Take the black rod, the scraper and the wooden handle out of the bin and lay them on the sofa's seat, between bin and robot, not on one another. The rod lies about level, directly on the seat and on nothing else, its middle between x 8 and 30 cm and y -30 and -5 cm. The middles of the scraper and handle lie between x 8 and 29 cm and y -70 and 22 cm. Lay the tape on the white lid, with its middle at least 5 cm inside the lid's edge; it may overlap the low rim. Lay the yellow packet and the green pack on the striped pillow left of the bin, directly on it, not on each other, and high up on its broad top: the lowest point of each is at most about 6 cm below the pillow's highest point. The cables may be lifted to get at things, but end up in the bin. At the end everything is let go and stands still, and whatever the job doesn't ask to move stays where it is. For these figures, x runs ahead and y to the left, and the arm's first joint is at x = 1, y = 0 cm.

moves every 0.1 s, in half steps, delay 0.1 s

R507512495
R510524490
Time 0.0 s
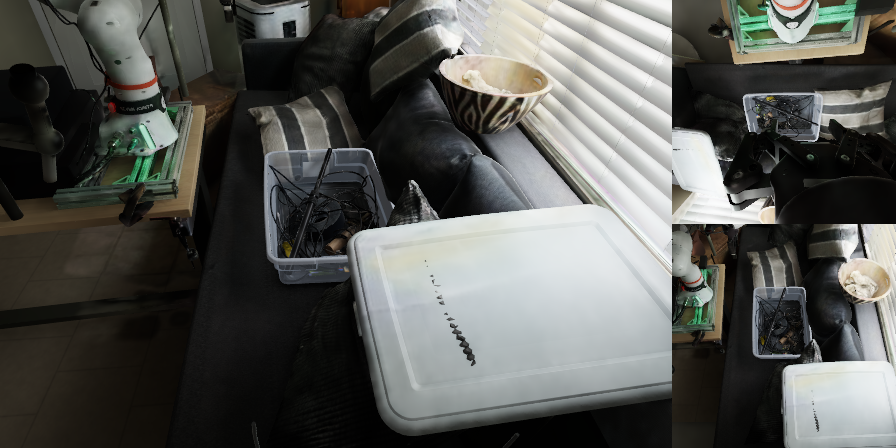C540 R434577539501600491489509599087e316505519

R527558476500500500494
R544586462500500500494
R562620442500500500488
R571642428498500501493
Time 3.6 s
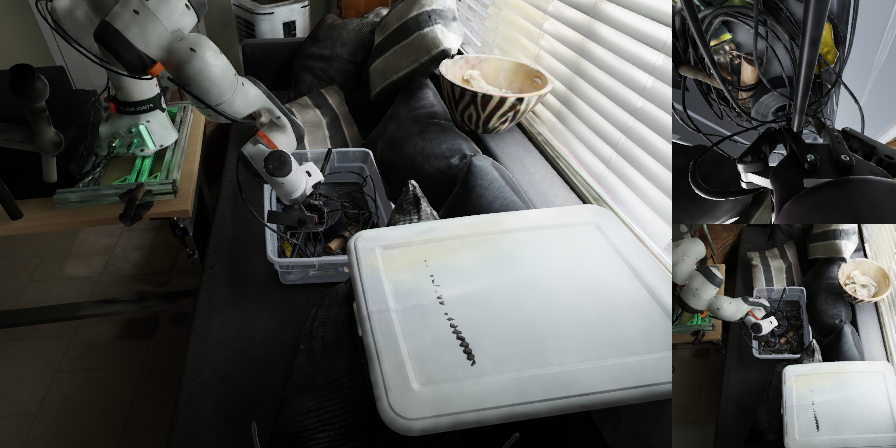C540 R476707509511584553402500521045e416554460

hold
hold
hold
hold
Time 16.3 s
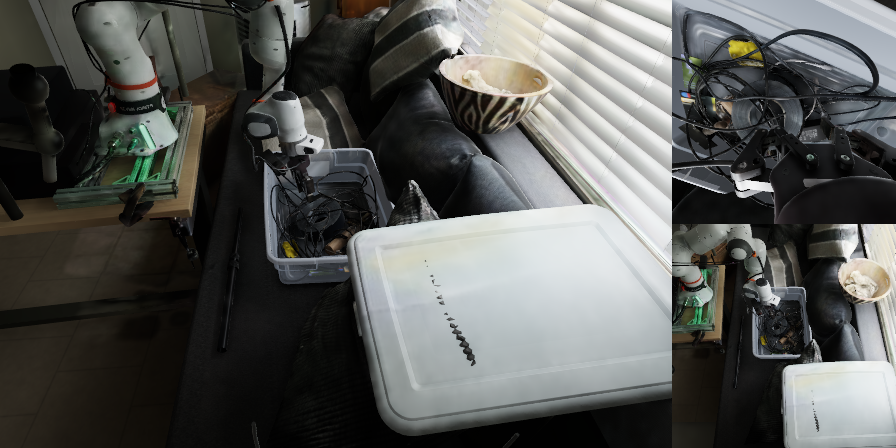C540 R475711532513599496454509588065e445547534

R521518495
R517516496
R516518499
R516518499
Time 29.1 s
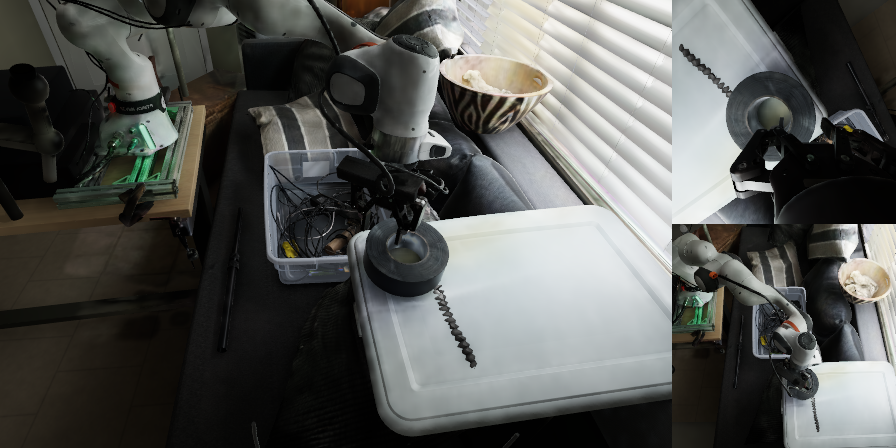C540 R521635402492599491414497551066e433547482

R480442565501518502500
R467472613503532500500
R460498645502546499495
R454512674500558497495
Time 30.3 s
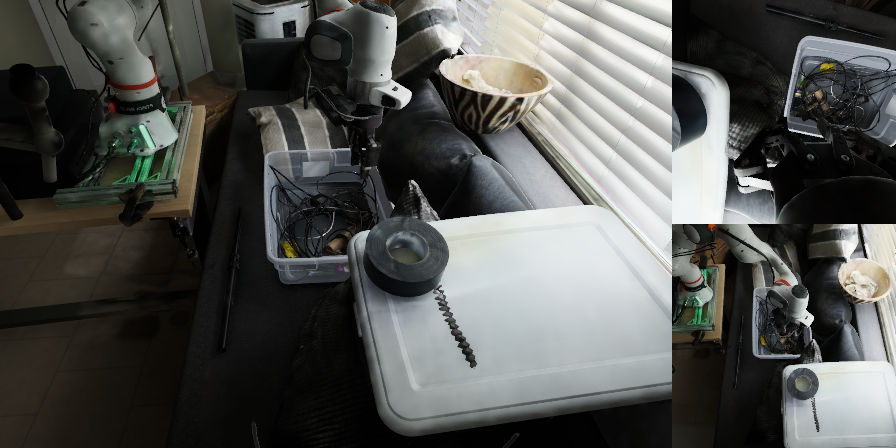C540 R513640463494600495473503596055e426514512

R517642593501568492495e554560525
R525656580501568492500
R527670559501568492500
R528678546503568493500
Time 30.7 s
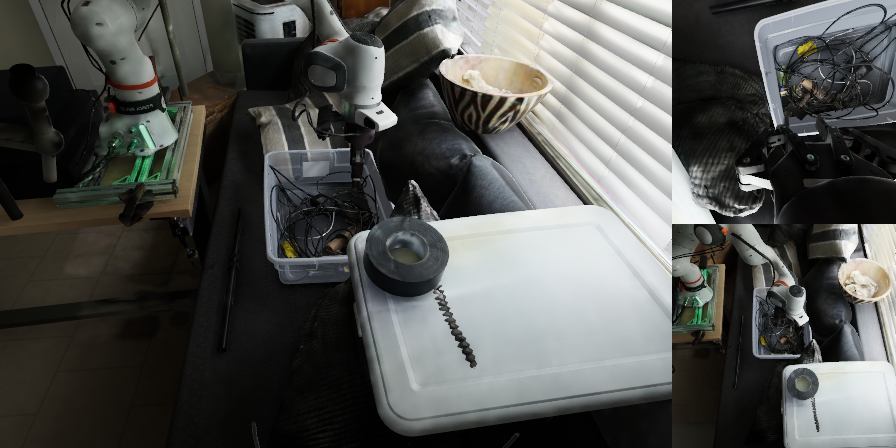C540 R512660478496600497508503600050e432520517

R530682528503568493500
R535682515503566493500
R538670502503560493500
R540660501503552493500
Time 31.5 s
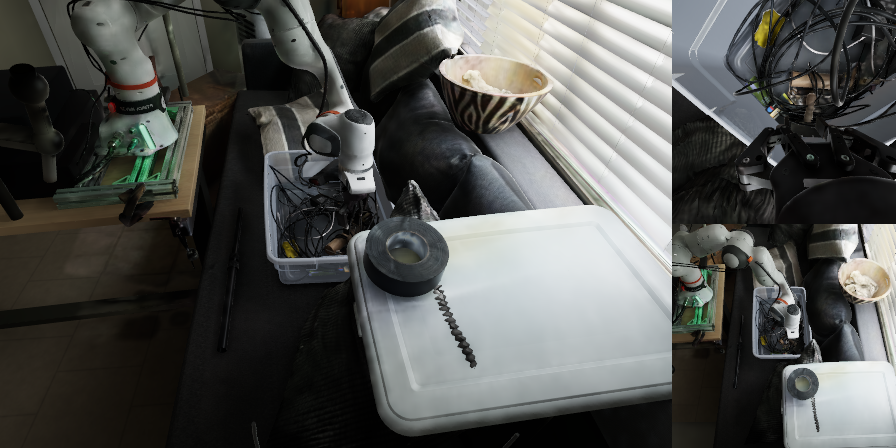C540 R511704482498600497556504583050e446551519

R535548505507506495500
R532536507507506495500
R529526509507506495500
R526520509507506495500
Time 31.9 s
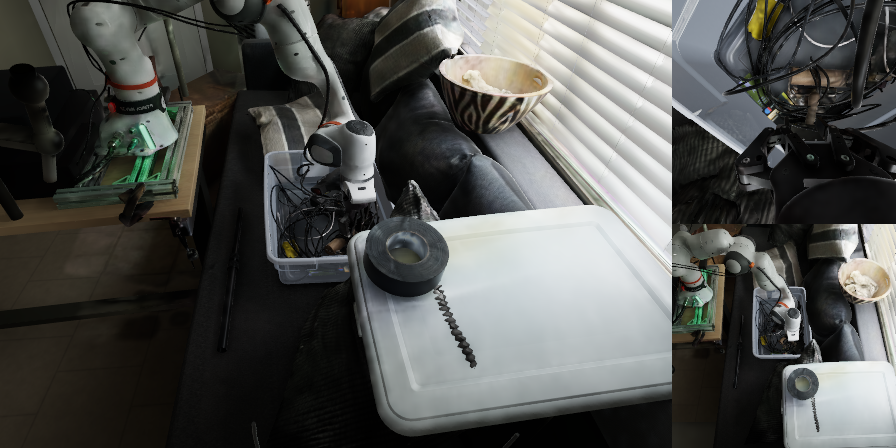C540 R512710482498600497556503583050e447557518

R524518510505506497500
R522516511505506497500
R521518509505506497500
R521518509505504497500
R519516509506504498500
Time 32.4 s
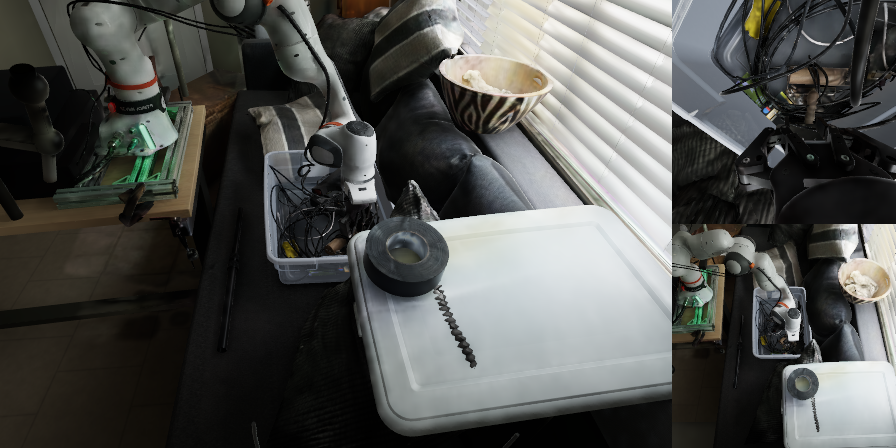C540 R513710482499600498557502582050e447558517

R515512504
R508506501
hold
hold
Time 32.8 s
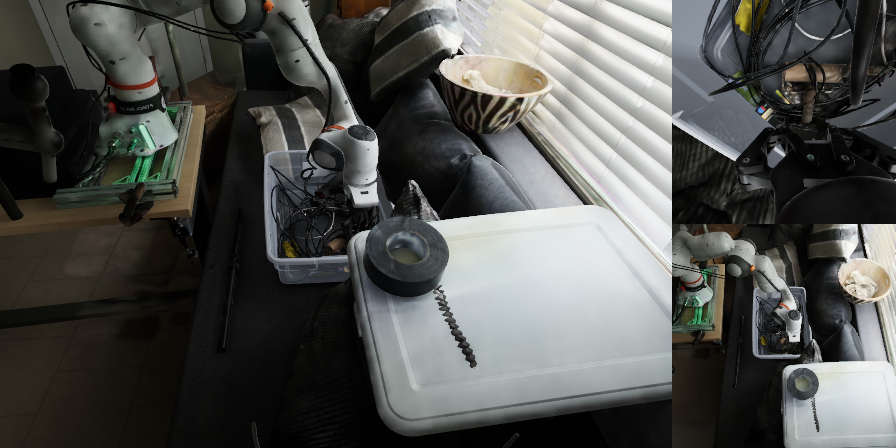C540 R515712483500600500558500581050e448560517

R498496504
R497496502
R497496502
R497496502
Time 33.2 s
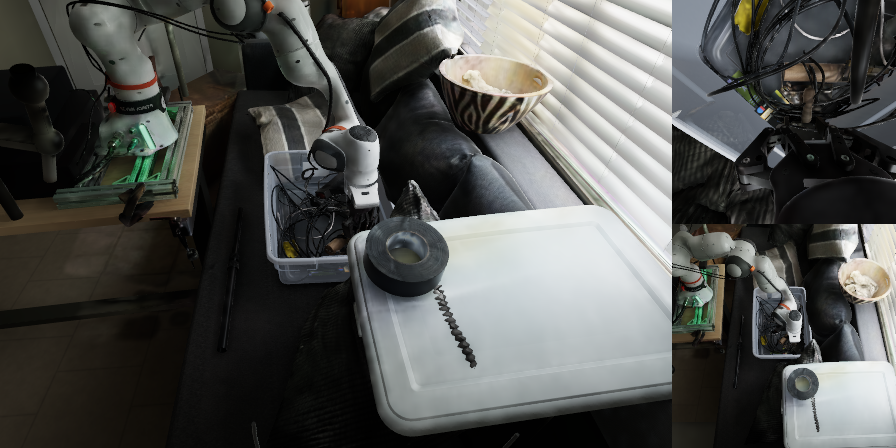C540 R516712483500600501559500581050e448561516

R497496502
R497496502
R498496501
R498496501
R497504510
R497512517
R496530529498502501500
R495546538497506500500
R496560532
R499570523
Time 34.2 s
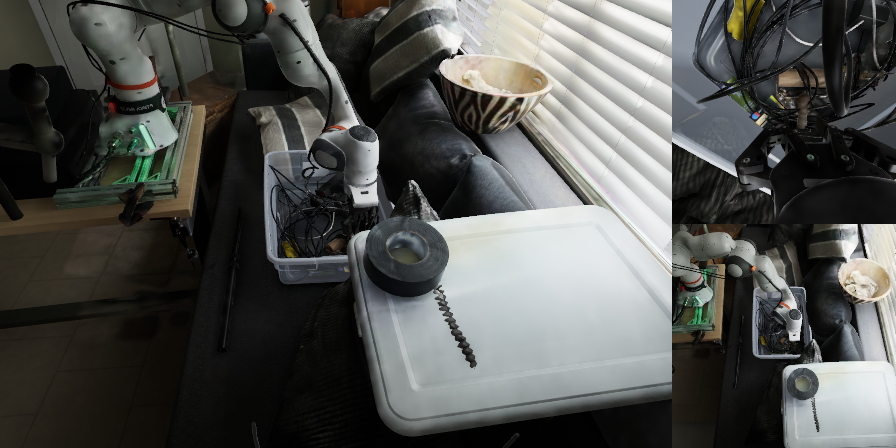C540 R515714486499600502560499580050e448561517

R507564507495500496500
R512556496495500496500
R516542491497500495500
R515532490497500495500
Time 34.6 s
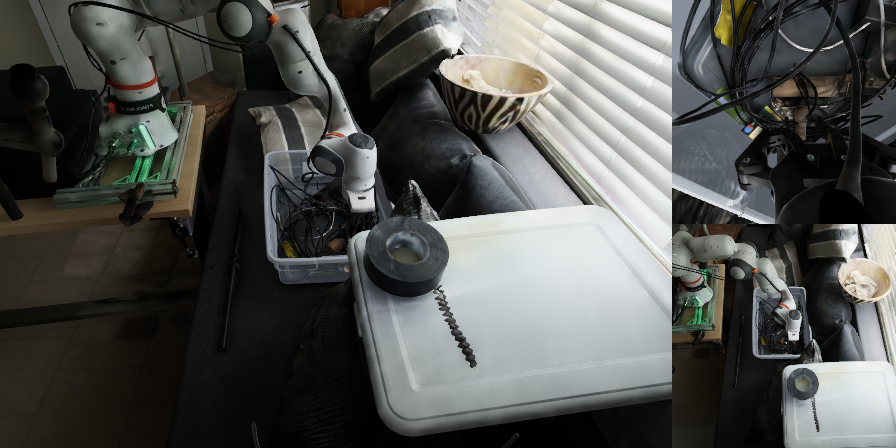C540 R513722491497600502560500580050e448567519

R515522490497500495500
R512516489497502495500
R509514489497502495500
R509512489497502495500
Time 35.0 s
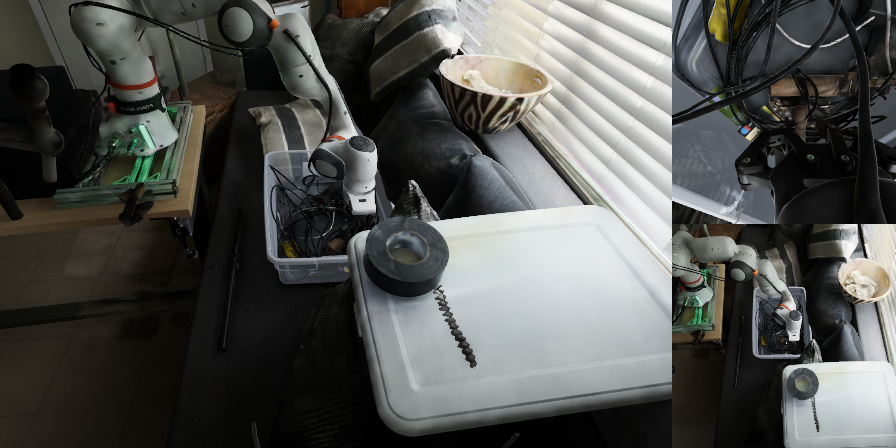C540 R514724491498600502560500580050e448570519

R509514489
R508512490
R504510492498500497460
R502506496499500498460
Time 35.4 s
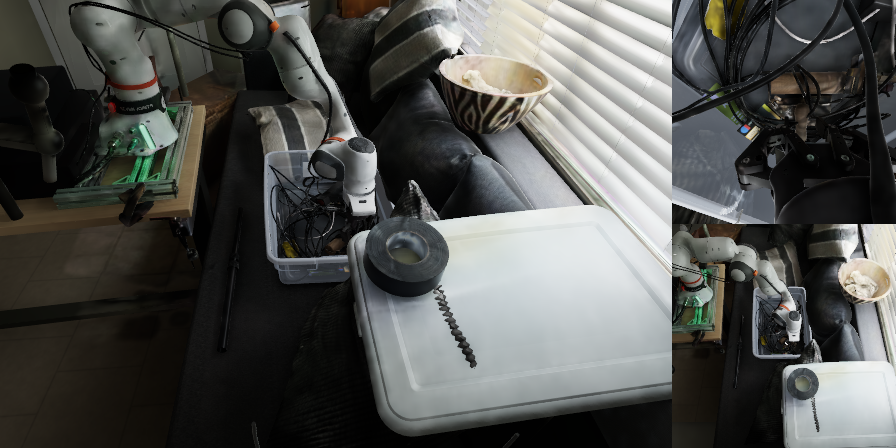C540 R515725490499600501561500580050e448571519

R502502499500500500460
R501498502500500500467
R501498502500500500477
R500498500500500500477
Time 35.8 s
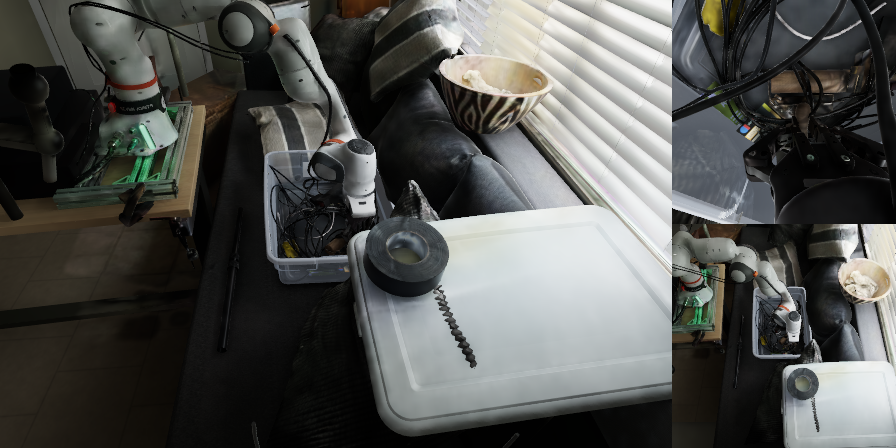C540 R515726489500600500561500579024e448572519

R500498500500500500477
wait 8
R500484500
R500470500
R500430500
R497390502
R488346501500502503490
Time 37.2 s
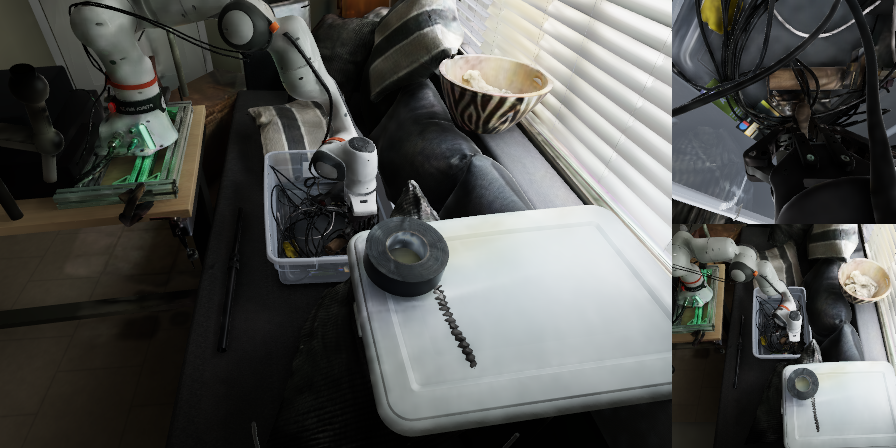C540 R517723489501600500561499579024e448569519

R479312505500504503490
R463294504498506504490
R448290502499510506490
R408320474499512506490
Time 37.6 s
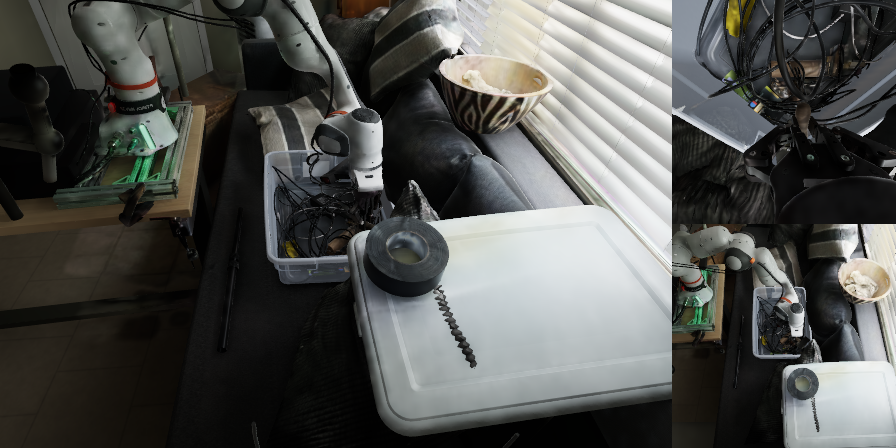C540 R521700487504600498563499578024e446551521

R374354446500512507490
R344410417500512507490
R331452399501510504490
R331478389498510501490
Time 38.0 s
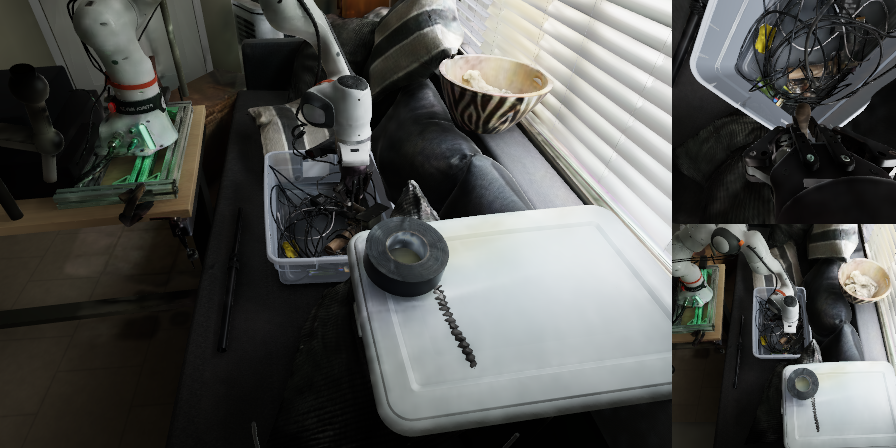C540 R509680477503600496569501573024e440532520

R337490387499508498490
R346490393499508498490e451450410
R356486399500506497490
R361482400502506496490
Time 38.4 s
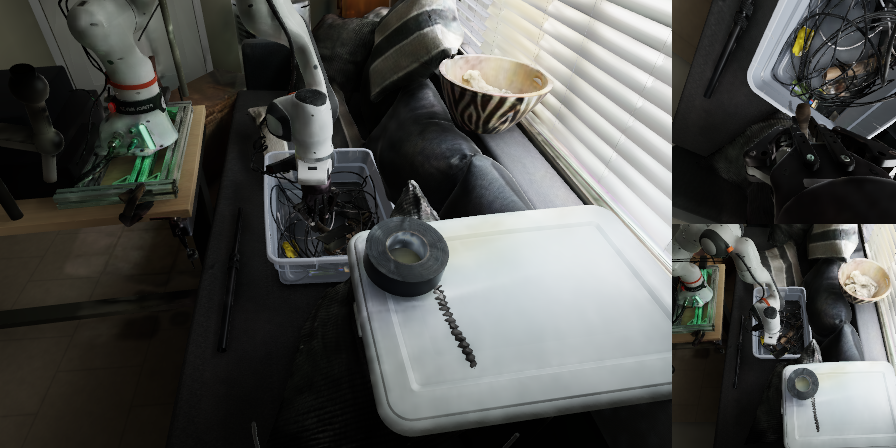C540 R485681456502600494574503567024e435526509

R363478398502504496490
R365478399501506494490
R367480401499506496490
R373502406499506496490
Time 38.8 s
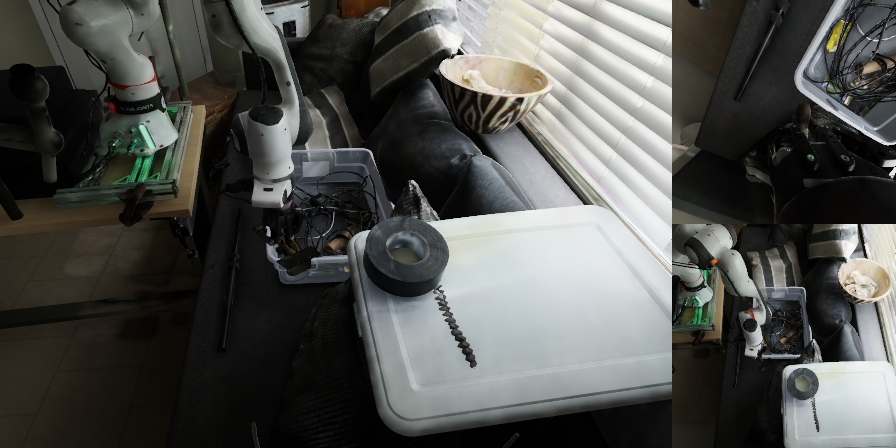C540 R465681437502600493578503562024e428524493

R379524411499506496490
R408574435498506494490
R433620454498506494490
R468662479498506497490
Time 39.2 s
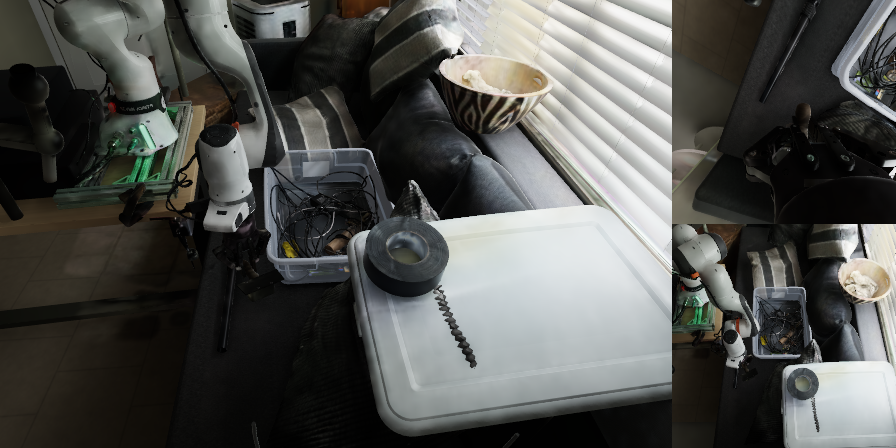C540 R446685422504600492582501557024e420527479

R496686491498506497490
R512682496495504496490
R519670496495504496490
R520640493497504495490
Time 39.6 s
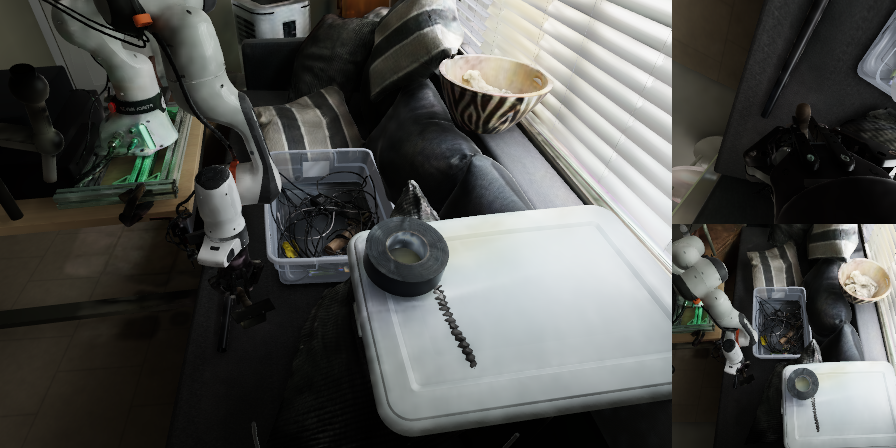C540 R441709421504600491585501553024e419546466

R518614490497502495490
R518580487
R516556489
R516534491
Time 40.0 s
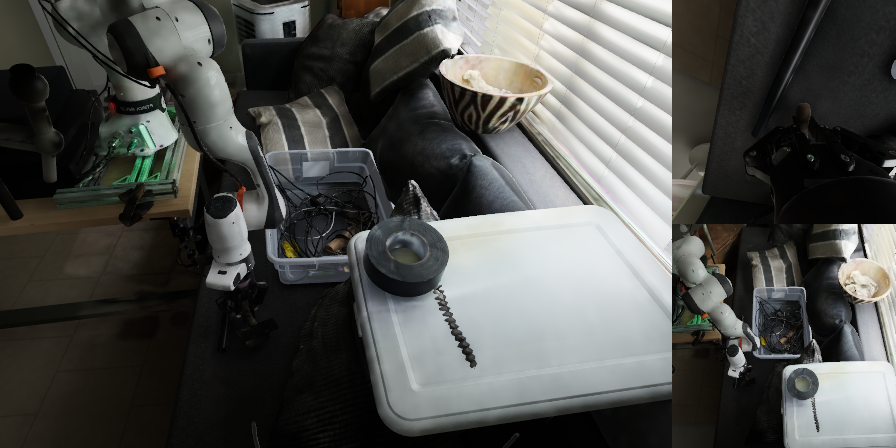C540 R442727421504599490586501552024e420564463

R515518494
R513508498
R510502500
R508502501
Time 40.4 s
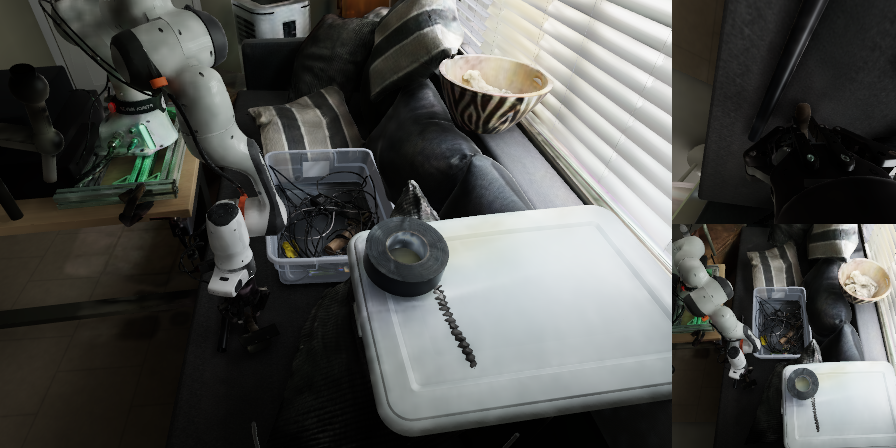C540 R442730420505599489586501551024e420568463

R508502501
R508502504
R507502503
R504500502500498500520
R500500500500498500520
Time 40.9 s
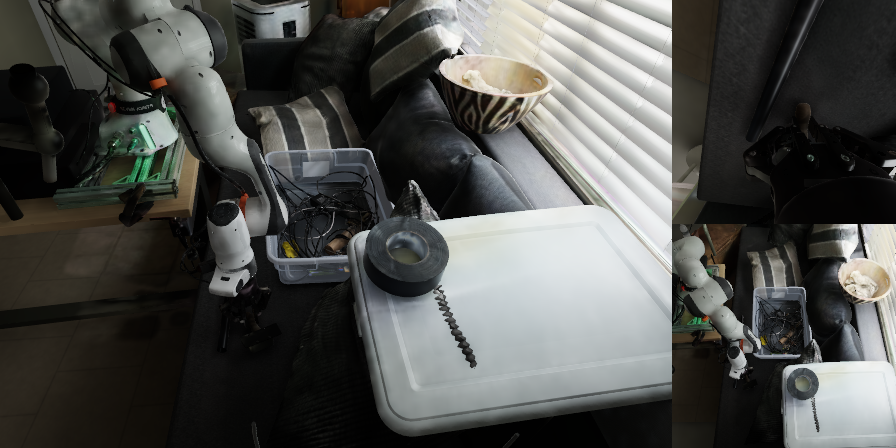C540 R444731420506599489586500551024e420568462

R500500500500498500520
R500500500500498500512
hold
hold
